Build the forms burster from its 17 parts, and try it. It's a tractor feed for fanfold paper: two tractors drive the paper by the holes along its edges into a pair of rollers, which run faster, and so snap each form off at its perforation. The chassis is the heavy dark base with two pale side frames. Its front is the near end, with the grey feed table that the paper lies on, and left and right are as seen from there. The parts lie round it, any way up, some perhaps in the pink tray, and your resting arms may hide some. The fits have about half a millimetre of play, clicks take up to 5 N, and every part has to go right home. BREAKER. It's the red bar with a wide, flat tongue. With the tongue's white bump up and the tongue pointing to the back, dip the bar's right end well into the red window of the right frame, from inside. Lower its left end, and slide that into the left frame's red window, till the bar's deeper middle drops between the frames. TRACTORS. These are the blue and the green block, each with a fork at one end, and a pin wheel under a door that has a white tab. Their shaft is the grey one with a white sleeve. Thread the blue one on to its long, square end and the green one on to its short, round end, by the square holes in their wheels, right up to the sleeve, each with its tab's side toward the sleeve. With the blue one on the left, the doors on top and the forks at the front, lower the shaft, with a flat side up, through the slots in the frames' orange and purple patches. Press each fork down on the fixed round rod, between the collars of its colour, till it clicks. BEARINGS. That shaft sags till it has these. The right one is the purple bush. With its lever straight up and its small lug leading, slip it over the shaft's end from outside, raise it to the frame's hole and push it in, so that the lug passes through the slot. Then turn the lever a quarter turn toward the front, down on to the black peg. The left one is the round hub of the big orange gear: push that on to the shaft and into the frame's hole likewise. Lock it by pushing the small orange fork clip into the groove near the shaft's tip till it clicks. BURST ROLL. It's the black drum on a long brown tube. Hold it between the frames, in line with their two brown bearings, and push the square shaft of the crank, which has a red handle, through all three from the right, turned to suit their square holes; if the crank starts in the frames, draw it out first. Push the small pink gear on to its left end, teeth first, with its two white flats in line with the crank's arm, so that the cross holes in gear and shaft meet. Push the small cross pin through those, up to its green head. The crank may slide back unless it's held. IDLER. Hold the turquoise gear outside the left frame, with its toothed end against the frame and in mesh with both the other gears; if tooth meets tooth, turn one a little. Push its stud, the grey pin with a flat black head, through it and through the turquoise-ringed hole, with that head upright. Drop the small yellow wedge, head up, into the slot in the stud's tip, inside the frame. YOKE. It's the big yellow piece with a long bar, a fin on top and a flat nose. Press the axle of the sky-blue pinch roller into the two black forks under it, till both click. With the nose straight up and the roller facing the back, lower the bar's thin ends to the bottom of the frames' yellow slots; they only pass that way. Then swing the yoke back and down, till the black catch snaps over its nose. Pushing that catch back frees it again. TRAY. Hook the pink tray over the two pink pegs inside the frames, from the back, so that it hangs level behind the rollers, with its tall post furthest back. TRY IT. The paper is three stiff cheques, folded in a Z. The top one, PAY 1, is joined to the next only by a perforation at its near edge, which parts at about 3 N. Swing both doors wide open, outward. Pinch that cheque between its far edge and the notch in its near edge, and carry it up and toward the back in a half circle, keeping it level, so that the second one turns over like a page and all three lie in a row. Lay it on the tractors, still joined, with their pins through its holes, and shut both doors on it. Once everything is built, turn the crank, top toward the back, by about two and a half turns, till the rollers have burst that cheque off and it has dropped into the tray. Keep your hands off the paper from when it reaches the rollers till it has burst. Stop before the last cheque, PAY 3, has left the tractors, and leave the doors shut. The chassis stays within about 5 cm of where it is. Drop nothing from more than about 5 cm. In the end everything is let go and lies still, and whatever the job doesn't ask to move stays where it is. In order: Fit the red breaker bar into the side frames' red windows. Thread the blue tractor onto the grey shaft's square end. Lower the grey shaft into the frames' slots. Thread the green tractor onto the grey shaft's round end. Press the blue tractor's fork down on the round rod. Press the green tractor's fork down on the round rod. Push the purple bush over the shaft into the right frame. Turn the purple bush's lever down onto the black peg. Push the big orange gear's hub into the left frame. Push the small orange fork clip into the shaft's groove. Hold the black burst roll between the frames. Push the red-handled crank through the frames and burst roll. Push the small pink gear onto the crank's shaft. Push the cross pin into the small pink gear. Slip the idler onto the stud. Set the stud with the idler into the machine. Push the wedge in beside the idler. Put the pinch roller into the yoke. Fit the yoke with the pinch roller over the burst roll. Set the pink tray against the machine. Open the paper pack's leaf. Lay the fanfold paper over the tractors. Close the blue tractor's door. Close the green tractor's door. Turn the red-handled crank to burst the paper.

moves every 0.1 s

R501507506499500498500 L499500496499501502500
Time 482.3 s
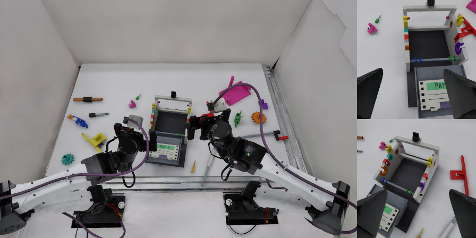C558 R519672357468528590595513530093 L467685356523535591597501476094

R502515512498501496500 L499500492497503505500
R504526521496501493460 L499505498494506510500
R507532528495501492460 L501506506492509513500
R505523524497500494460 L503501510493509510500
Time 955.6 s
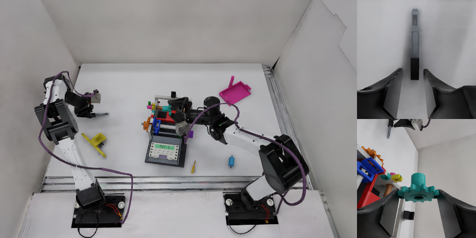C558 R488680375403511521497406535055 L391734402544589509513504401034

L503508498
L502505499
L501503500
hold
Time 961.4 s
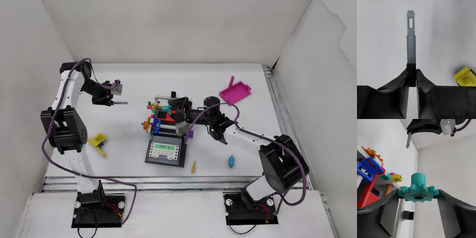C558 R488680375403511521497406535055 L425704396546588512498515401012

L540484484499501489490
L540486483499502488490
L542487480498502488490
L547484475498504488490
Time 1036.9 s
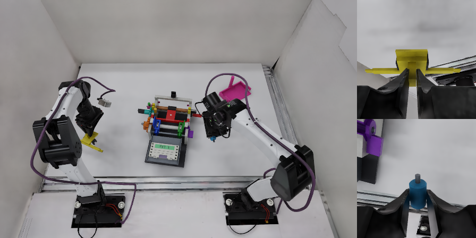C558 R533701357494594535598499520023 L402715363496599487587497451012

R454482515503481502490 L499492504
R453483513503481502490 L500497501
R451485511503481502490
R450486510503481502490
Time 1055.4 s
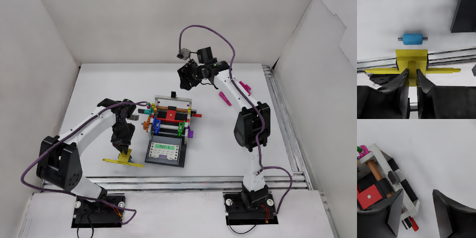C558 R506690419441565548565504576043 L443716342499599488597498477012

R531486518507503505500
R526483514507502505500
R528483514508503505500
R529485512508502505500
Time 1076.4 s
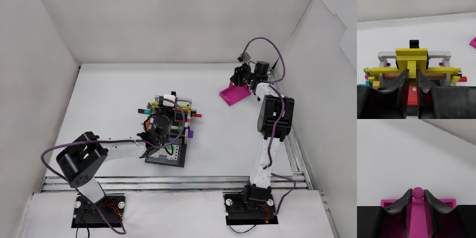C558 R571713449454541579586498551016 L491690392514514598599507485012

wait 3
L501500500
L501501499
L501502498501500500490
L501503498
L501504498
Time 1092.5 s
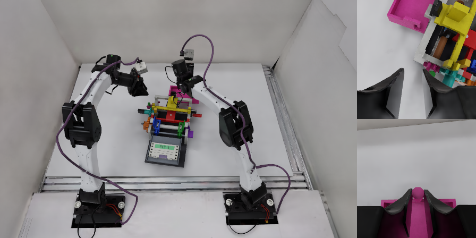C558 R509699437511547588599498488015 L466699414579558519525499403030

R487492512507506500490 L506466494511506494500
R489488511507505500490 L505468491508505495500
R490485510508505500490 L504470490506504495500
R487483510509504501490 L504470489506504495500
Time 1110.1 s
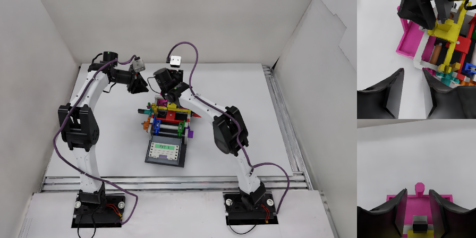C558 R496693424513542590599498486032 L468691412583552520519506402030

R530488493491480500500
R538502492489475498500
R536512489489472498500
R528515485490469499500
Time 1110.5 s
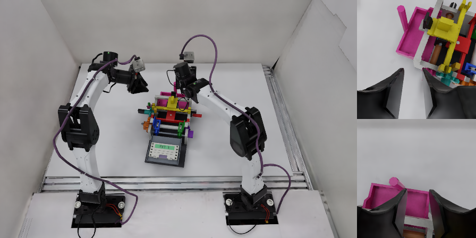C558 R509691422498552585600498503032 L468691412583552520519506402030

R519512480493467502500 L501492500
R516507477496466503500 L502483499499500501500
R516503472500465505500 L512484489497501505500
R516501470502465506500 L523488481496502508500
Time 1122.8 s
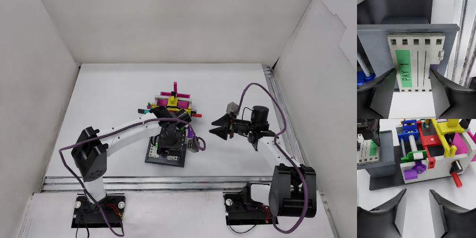C558 R533696364407518533534499594032 L487714342506600498479499402053

L501499501501500499489
L501499501501500499489
L501499501501500500494
L501499501501500500494
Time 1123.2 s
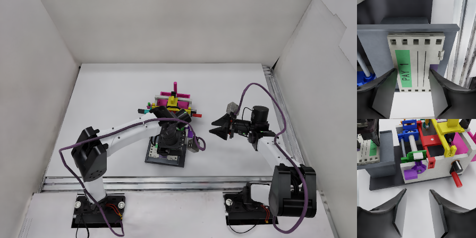C558 R533696364407518533534499594032 L487714342506600498479499402050

L501499501501500500494
L501499501501500499504
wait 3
L500495501
L500491501
L501488501
L502484503500500500500
L502480504
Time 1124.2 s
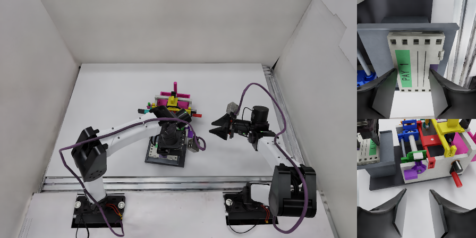C558 R533696364407518533534499594032 L487713343506600499479500402050

L502479505
L500482505
L500485505
L500489504
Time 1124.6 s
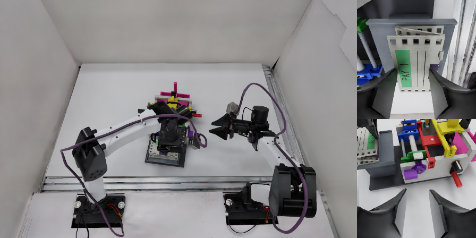C558 R533696364407518533534499594032 L488708344506600500479501402050

L500492503
L500495502
L501495503
L501495503
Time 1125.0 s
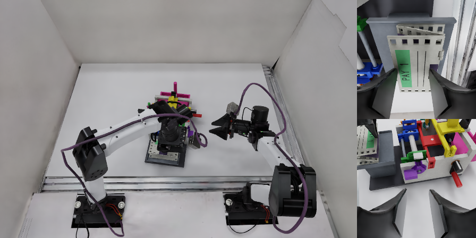C558 R533696364407518533534499594032 L488708344506600499479501402050

L501495503
L501496502
L501498501
hold
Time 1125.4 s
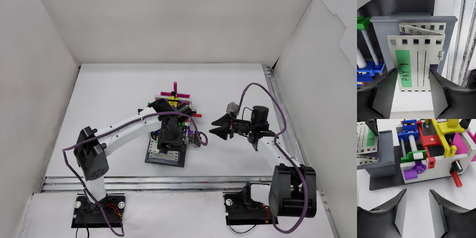C558 R533696364407518533534499594032 L488706344505600499479500402050

hold
hold
hold
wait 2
L501495504
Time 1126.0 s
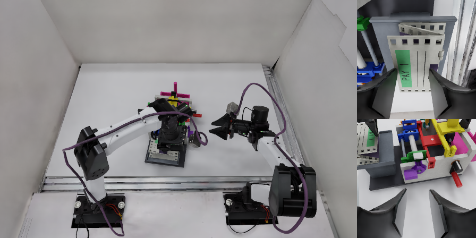C558 R533696364407518533534499594032 L488706344506600498479500402050

L501489509
L501485513
L500485515
L500488516
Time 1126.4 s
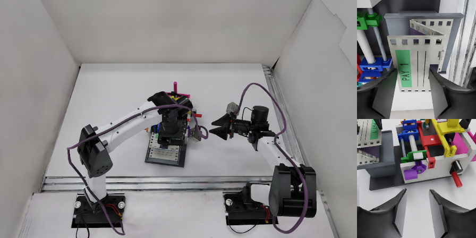C558 R533696364407518533534499594032 L489702349507600499479500402050

L501490516
L501492516
L501494517
L501496517
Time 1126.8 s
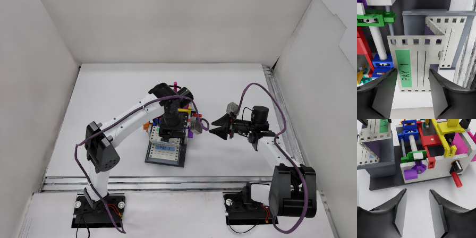C558 R533696364407518533534499594032 L489699354507600499479501402050

L501498518
L501501517
L501502517
L501505517
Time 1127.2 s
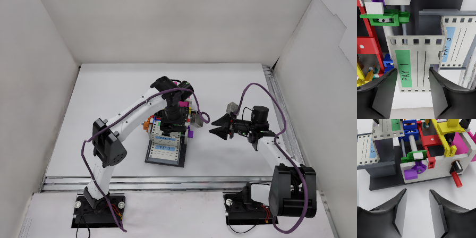C558 R533696364407518533534499594032 L490699361506600499479500402050

L501506518
L501509517
L501511516
L501513515
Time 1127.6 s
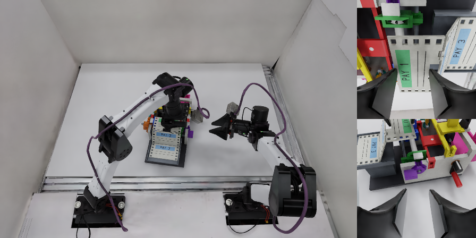C558 R533696364407518533534499594032 L491702367506600498479500402050

L502514514
L501511510
L502511510
L502510510
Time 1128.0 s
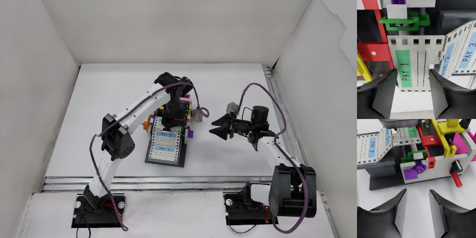C558 R533696364407518533534499594032 L491705370505600497479498402050

L503511510
L502510509
L502510508
L502511507
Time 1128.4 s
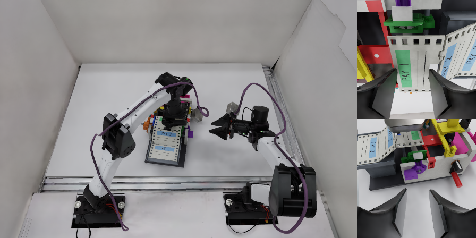C558 R533696364407518533534499594032 L491707371506600497479498402050

L501513507
L501515507
L500516505
L499514504
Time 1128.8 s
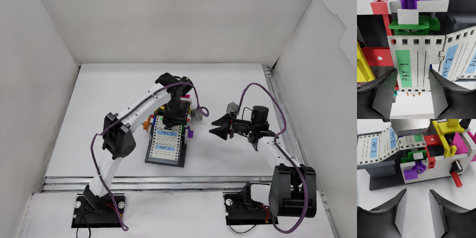C558 R533696364407518533534499594032 L492708373507600498479499402050

L499512502
L499509501
L499509501
L499508501
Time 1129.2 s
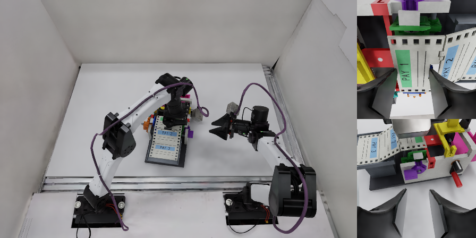C558 R533696364407518533534499594032 L492709373507600498479499402050

L499508501
L499508501
L499505500
L499503500
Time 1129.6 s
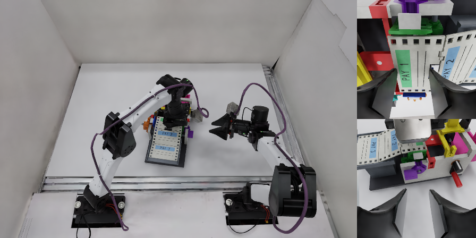C558 R533696364407518533534499594032 L492711373506600498479499402050

hold
hold
hold
hold
hold
L499498500
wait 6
L499501502501499501500
L498503503
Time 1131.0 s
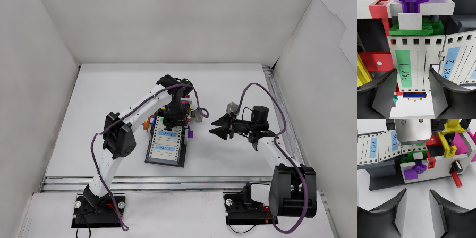C558 R533696364407518533534499594032 L492711374506600498479499402050

L498505503
L499507503
L499507503
L500506504
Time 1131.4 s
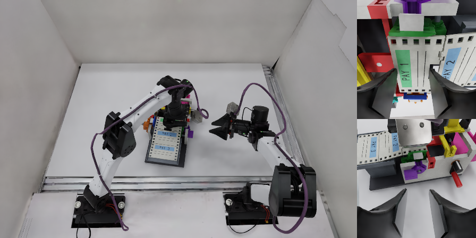C558 R533696364407518533534499594032 L491713374505600498479499402050

L500505503
L500504503
L499504502
L499504502
L499504502
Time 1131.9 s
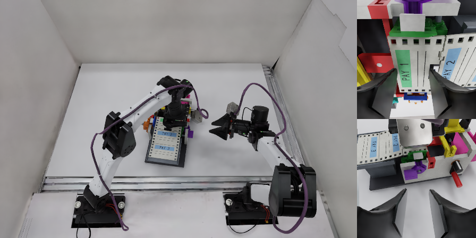C558 R533696364407518533534499594032 L491713374505600498479499402050

L499504502
L499503501
L500502501
hold
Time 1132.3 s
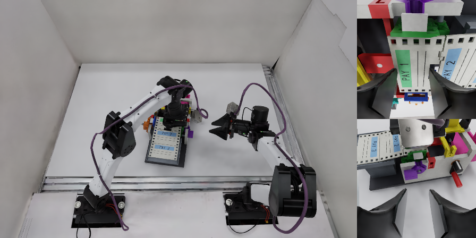C558 R533696364407518533534499594032 L491714375505600498479500402050

hold
hold
L501502500
L501502501500499500500
L501502501
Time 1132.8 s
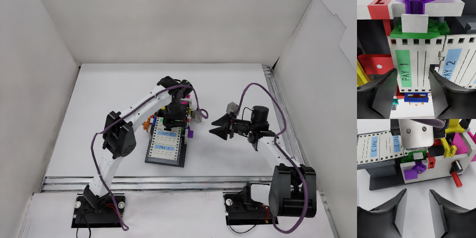C558 R533696364407518533534499594032 L491714375505600498479499402050

L501503500
L501503500
L501503500
L500503499
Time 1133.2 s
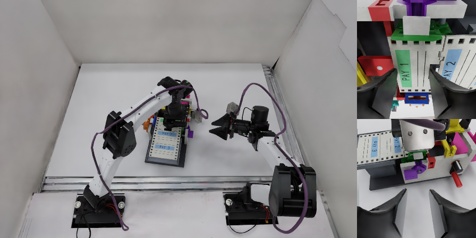C558 R533696364407518533534499594032 L491715375505600498479499402050

L500503499
L500504499
L500502499
hold
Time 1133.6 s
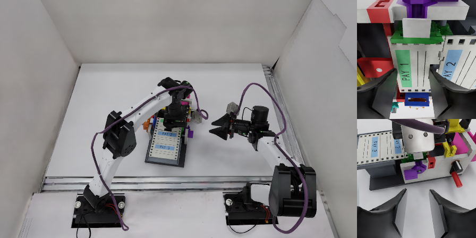C558 R533696364407518533534499594032 L491716375505600498480499402050

hold
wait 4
L500500500500499500514
L500499500500499500508
L500499500500499500505
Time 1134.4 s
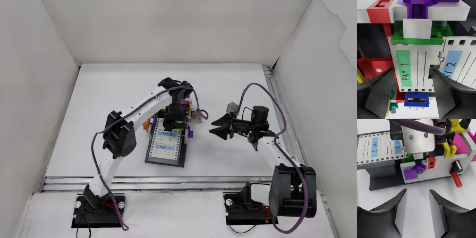C558 R533696364407518533534499594032 L491716375505600498480499402059

hold
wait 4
L501494500
L501489501
L501485501
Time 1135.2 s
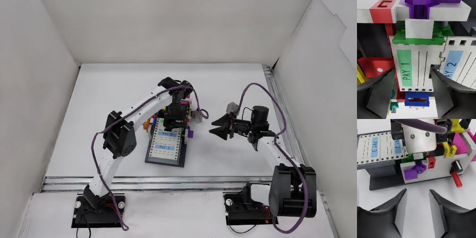C558 R533696364407518533534499594032 L492716375505600499481500402058

L500481500
L496477498
L493474497
L479475499497501497476
